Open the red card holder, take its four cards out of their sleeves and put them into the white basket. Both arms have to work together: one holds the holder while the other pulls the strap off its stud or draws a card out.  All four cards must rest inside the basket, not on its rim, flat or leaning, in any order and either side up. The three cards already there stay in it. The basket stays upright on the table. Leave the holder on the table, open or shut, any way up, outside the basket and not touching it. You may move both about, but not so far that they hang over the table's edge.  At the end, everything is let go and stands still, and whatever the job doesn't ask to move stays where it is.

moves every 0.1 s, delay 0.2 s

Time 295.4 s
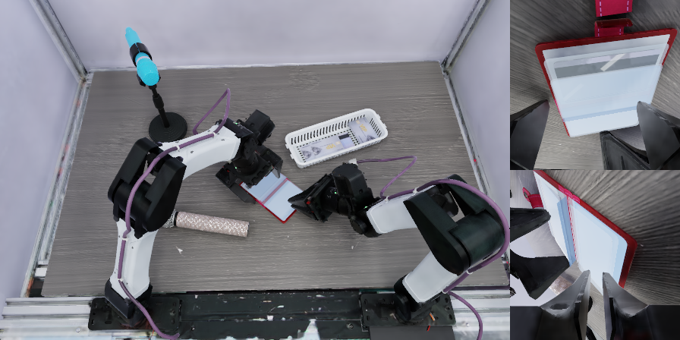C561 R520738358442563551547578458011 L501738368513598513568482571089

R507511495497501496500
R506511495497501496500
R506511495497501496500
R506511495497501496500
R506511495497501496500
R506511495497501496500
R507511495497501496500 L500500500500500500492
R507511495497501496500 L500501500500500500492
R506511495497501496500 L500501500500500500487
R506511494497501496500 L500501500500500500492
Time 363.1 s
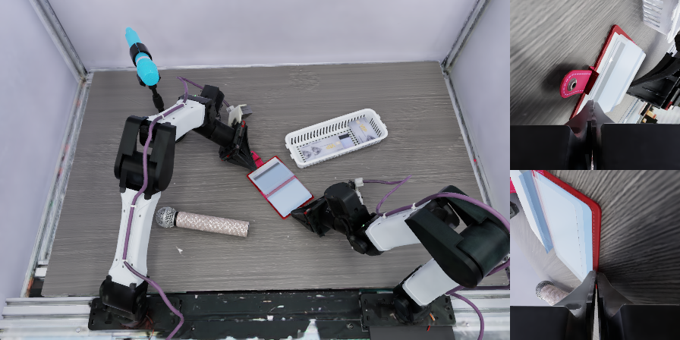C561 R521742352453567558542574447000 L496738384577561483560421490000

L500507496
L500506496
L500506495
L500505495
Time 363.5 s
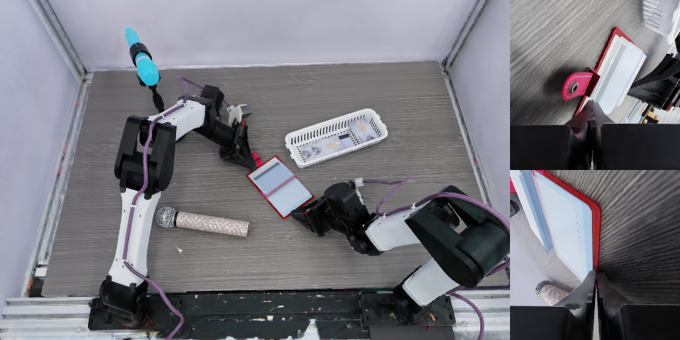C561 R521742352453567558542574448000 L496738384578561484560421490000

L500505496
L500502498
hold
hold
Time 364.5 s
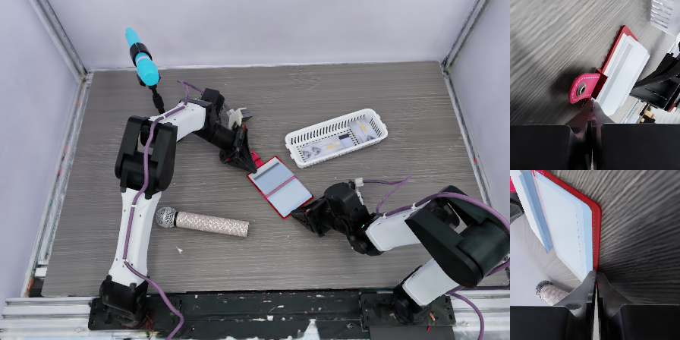C561 R521742352453567558542574448000 L497740383578560483560420492000

L505499492
L505499491502501503500
L506499490502501503500
L506499491502502503500
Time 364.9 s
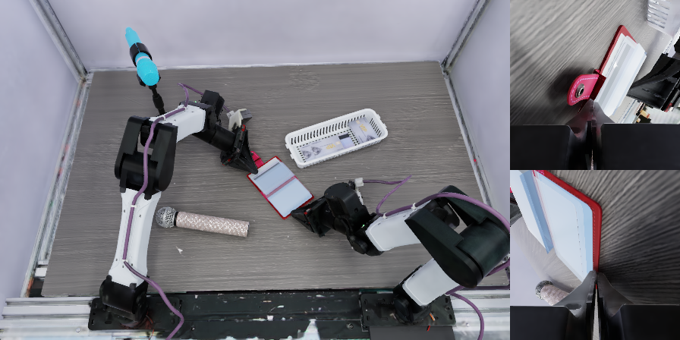C561 R521742352453567558542574448000 L497740383580558483558419493000

L506500492502502504500
L504499493502502504500
L503499494502502504500
L501499495502502504500
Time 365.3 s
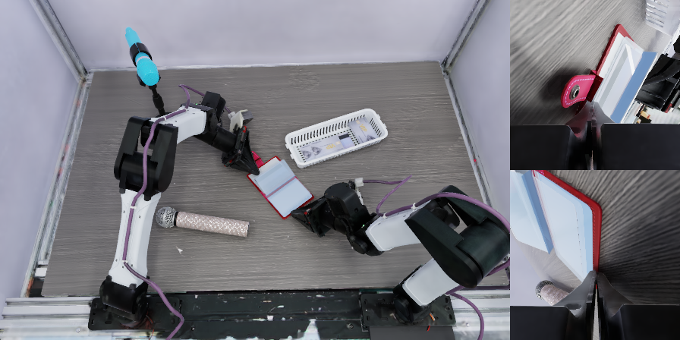C561 R521742352453567558542574448000 L498740382580558483558418493000

L501499495502502504500
L501500496502501504500
L500500497502501503500
L498500498
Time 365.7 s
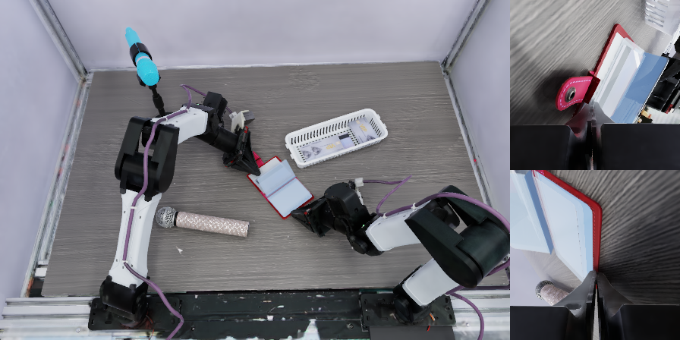C561 R521742352453567558542574448000 L499740381579559483558419492000

L498499500
L498500500
L498500500
L498500500
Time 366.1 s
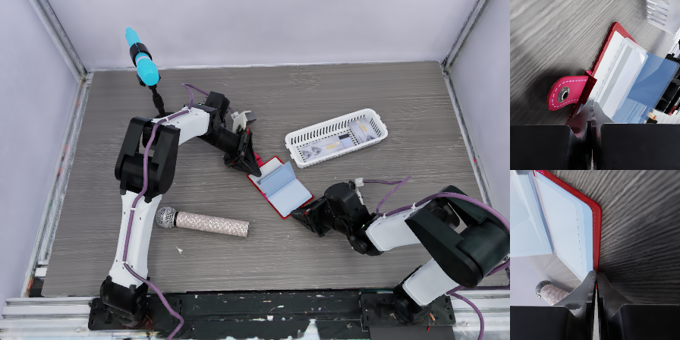C561 R521742352453567558542574448000 L500740380578561484560421490000

L498500500
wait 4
L500500499
L501500498
L500496499
L499492500
L500486500
L500480500
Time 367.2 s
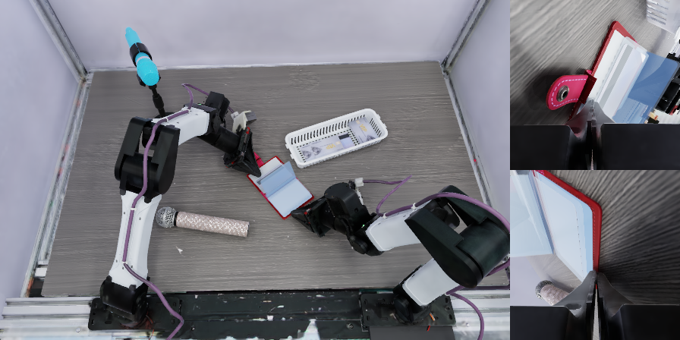C561 R521742352453567558542574448000 L499740380578561484560421490000

L508475495498500495500
L517470491498499489500
L525471485498499485500
L532471482499499482500
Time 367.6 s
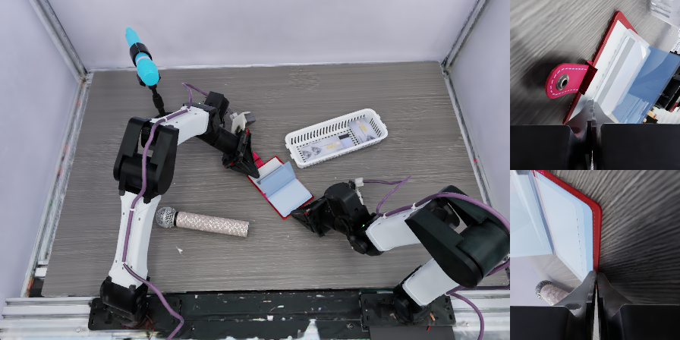C561 R521742352453567558542574448000 L498739378576562482562422491000

L536472486501499482500
L537473488503498483500
L534476492504498486500
L531480495504498489500
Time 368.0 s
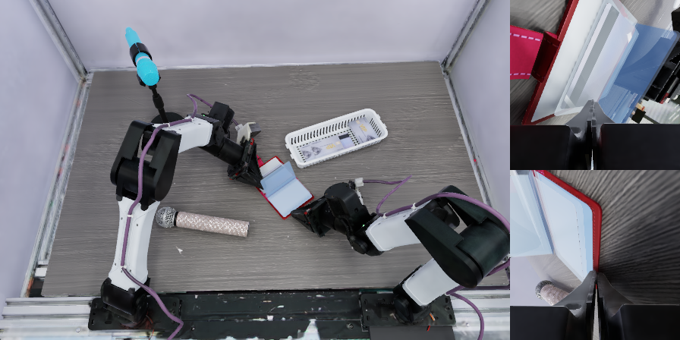C561 R521742352453567558542574448000 L504737369580556478557418496000

L529484499504499490500
L525487501504498491500
L522491502504498492500
L520494503504498492500
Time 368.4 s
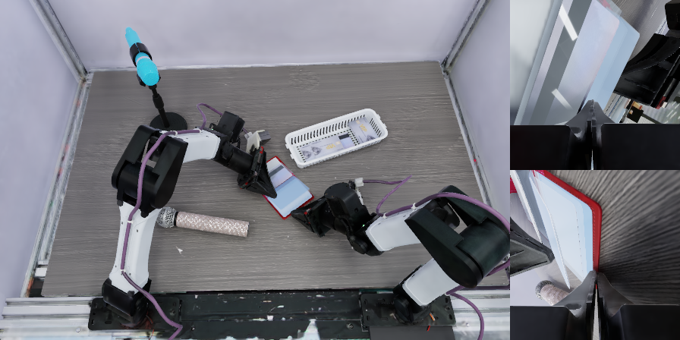C561 R521742352453567558542574448000 L510737362582553478554416496000

R500495499500499500514 L514479511504498493500
R501490499500499500508 L507466516504498494500
R502483500500499501511 L494464528504498498500
R503481500 L484463539506498500500
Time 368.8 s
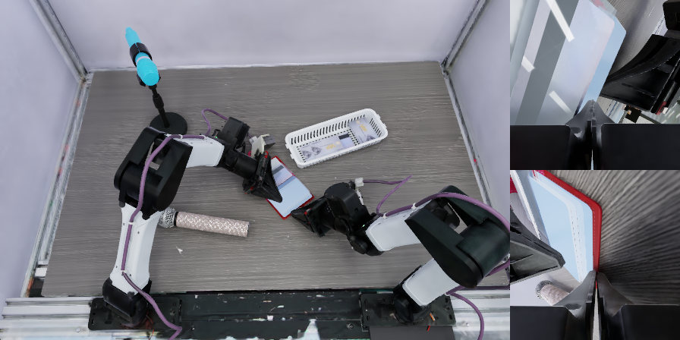C561 R521741352453567558542574448005 L513738360583551478552415496000

R500476503502499502500 L481466545508499501500
R497473509504499504505 L474480545507499503500
R494471514506498506505 L474495537504500505500
R493470517507498507500 L478505530502501505500
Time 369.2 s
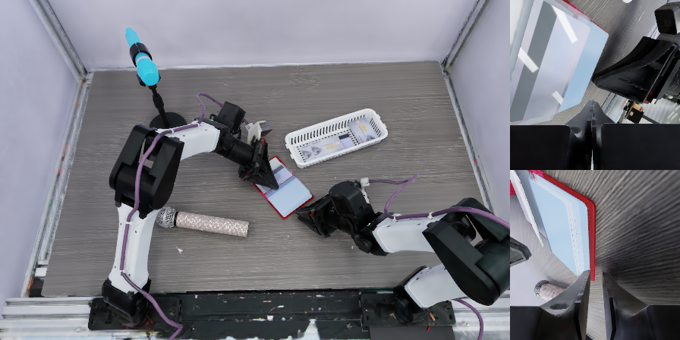C561 R525740350456570556543572445012 L509730368582554481554416494000

R492470517507498507500 L481513525500500505500
R487470519508497507500 L487513518500500503500
R484472522508497508500 L493509516
R483473524509498508500 L498506516503499499500
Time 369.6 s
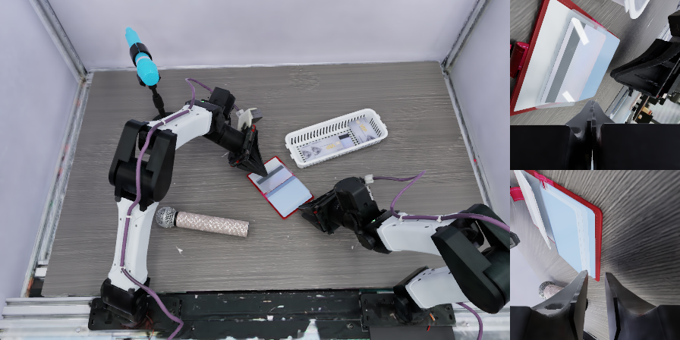C561 R527737352456569557543572445016 L503730375578560481559420492000

R484477522508498508500 L500504517503499499500
R484477521508498507500 L501503518503498498500
R484475519509498508500 L501505518503498498500
R485474518509498508500 L501507517503498497500
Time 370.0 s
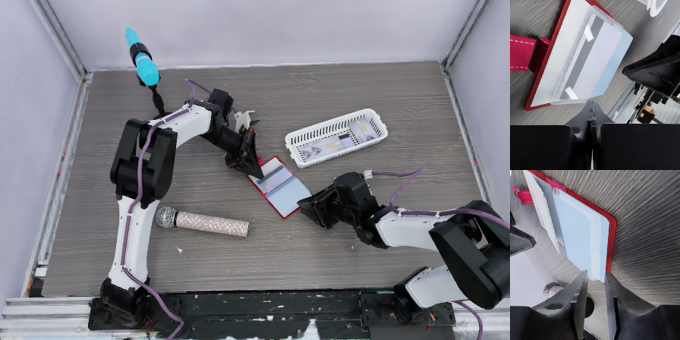C561 R526737355456569558542573446016 L501733375576562480561422491000

R486475516509498507500 L501509517503498497500
R487477515508498507500 L502508517503498497500
R487477514508498506500 L502506517503498497500
R487477514508498507500 L502504517503498497500
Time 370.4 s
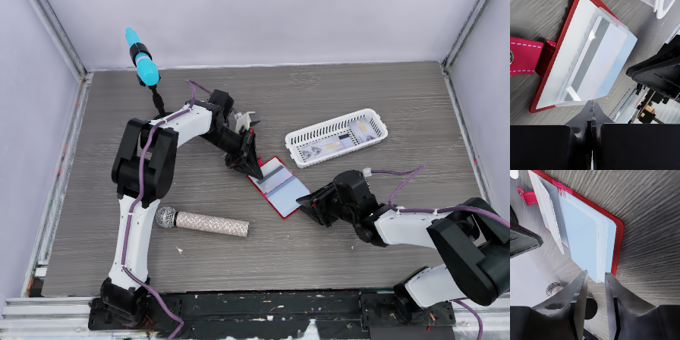C561 R525736356455568558542574447016 L501734375575562479562422492000

R488479513507498506500 L502502517503498496500
R491484509506499505500 L502501517503498496500
R495491505503499502500 L502501517503498496500
R499497501 L502500516503498496500
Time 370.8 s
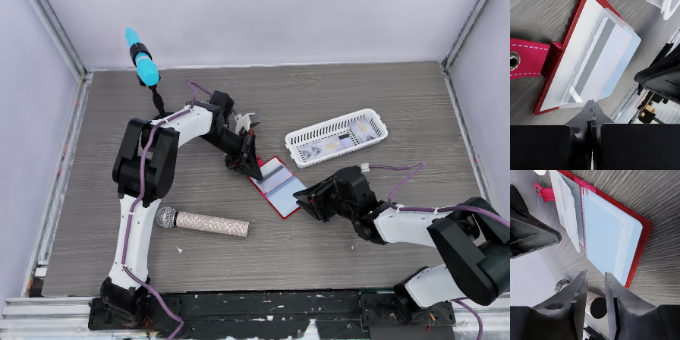C561 R523732359451563561539578451016 L501735375575563479563422492000

R500501500 L503497512503498496500
R501502499 L504495507502499497500
R501502499 L504495502
R501502499 L503495500
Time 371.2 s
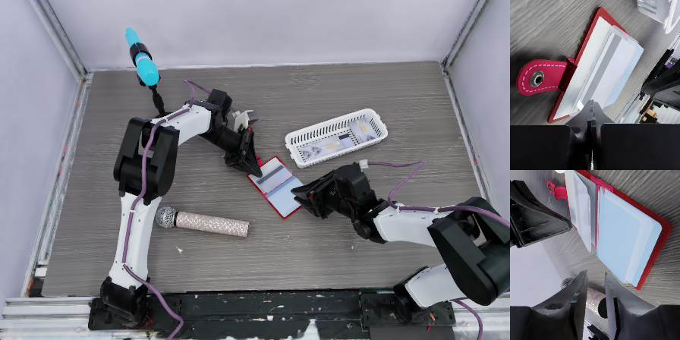C561 R522730360450560562538580453016 L500737378576562482562422490000

R501502499 L502496498
R501502499 L502497498
R501502499 L501498498
R501502499 L501498498
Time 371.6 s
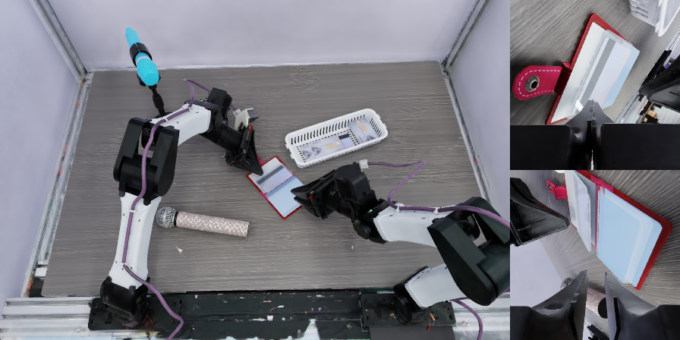C561 R522730360450560562538580453016 L501736379577561483560421490000

R501502499
R501502499
hold
hold
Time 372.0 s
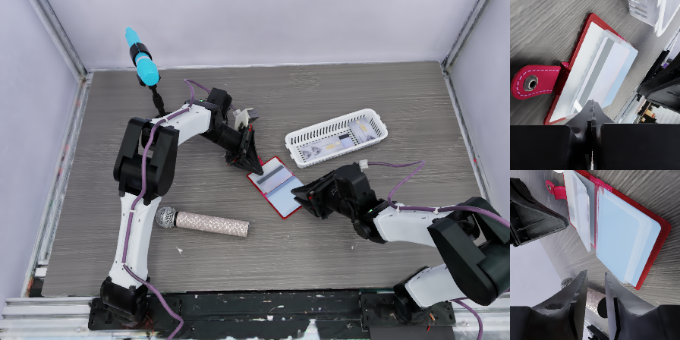C561 R522730360450561562538580453016 L501736379577561482560421491000

hold
hold
R495503507502501502500 L498502500
R491507513503501503500 L498505501
R490506513503501504500 L498505501
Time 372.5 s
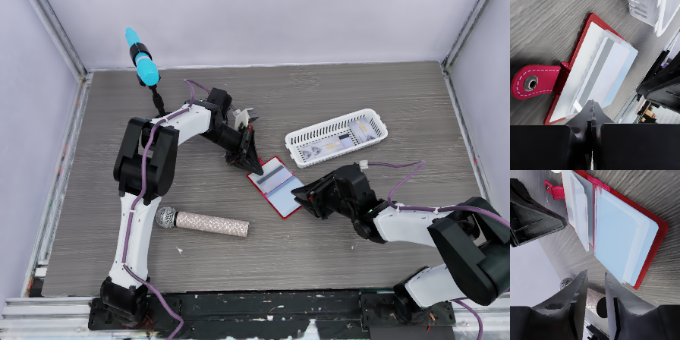C561 R522731360450561561538579453016 L501736379577561482560421491000

R488501516506501505500 L499507500
R487493517508501507500 L498509501
R487491518509501508500 L498509501
R489494516507501507500 L498511501
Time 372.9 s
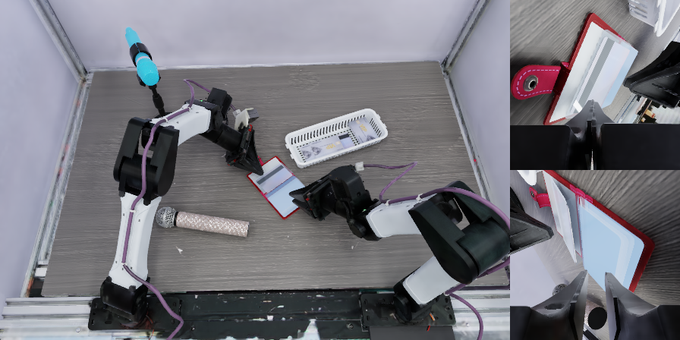C561 R521736362450562560539578451016 L501736379577561482560421491000

R490493514507501506500 L498512501
R491494512506501506500 L498513501
R492496510505501505500 L498514501
R493498509503501504500 L498516501
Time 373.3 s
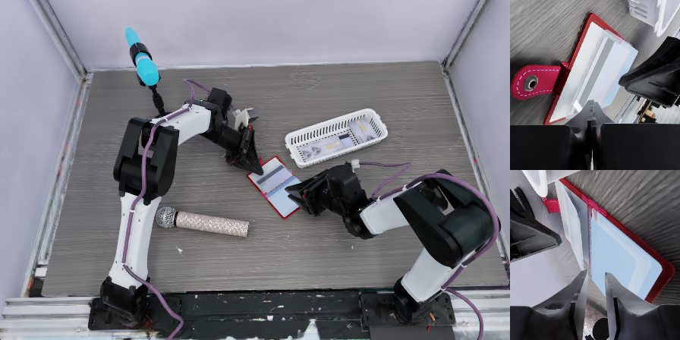C561 R518737365448558563536582455016 L501736379577561482560421491000

R494499507502501503500 L497516501
R495500505 L497517501
R497500502 L497515501
L497514501
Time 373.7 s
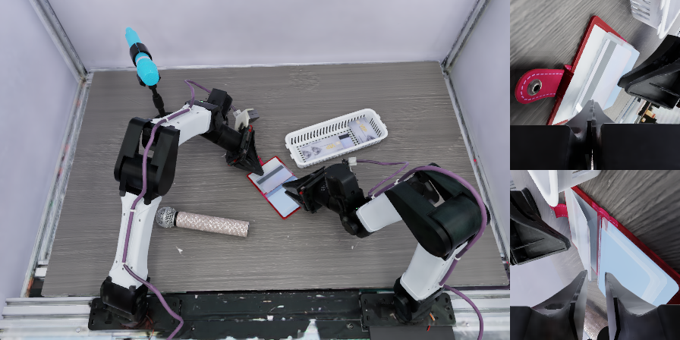C561 R516737368447555565534584457016 L501737379577561483560421491000

L497512501
L497512501
L497511501
L497511501
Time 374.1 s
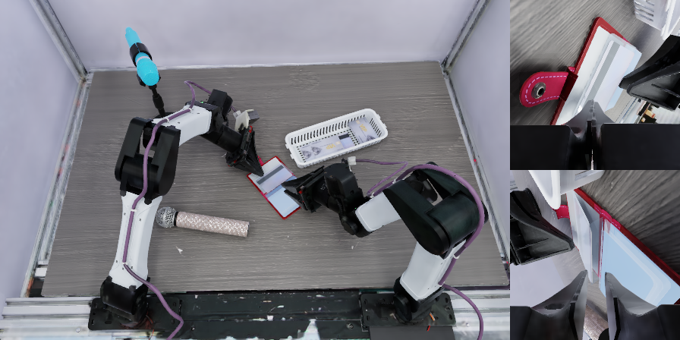C561 R516737368447554565534584458016 L501737379577561482560421491000

L498507500
L499504500
L499504499
L499504499
